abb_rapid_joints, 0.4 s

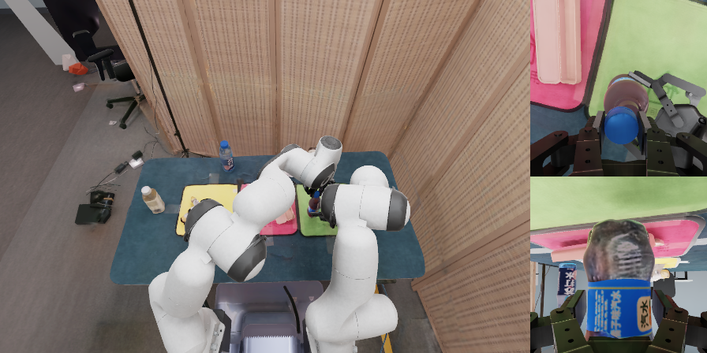R joints 7 31 -31 -130 83 92 -25, 485 -224 104, 22 91 -35, -97 23 0, 57. L joints -58 25 16 -95 -6 120 -101, 486 -214 228, 2 1 -100, 27 -96 0, 27. Camera -116 -26 1214, 57 3 -82, 1 -100 -2
T_ROB_R: MoveAbsJ [7.1,31.3,-30.9,-130.3,82.7,92.1,-24.5], vmax, fine, tool0;
T_ROB_R: g_MoveTo 57.5;
T_ROB_L: MoveAbsJ [-57.7,25.4,15.9,-95.2,-6.5,120.3,-100.9], vmax, fine, tool0;
T_ROB_L: g_MoveTo 27.5;

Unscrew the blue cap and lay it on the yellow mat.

T_ROB_R: MoveAbsJ [7.1,31.5,-30.8,-130.2,82.7,91.8,-24.7], vmax, fine, tool0;
T_ROB_R: g_MoveTo 17.7;
T_ROB_L: MoveAbsJ [-57.2,26.9,15.6,-92.4,-7.9,117.8,-100.7], vmax, fine, tool0;
T_ROB_L: g_MoveTo 0.4;
